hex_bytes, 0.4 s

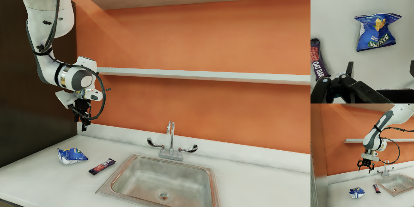R -370 251 751, -21 96 19, -73 -28 63, 88. Camera 454, 1 15 99, 100 -5 0

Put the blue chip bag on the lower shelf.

8747D39C58538347C8000
